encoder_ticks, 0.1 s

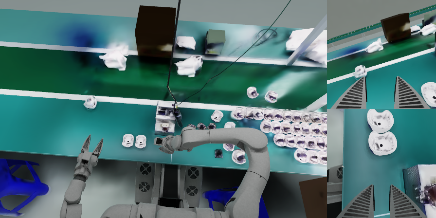R joints 6 -31 -102 -124 94 -61 -23, 395 75 85, 22 32 -92, 97 -9 20, 32. L joints 154 15 -50 -145 -30 14 -17, 367 453 202, 94 0 -35, -10 -96 -27, 62. Camera 35 57 1306, 45 2 -89, 7 -100 2
2119,1699,893,637,3117,1358,1790,32,3806,2224,1474,398,1705,2207,1853,62

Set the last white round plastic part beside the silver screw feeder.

2129,1627,879,600,3087,1356,1816,33,3806,2224,1474,398,1705,2207,1853,63
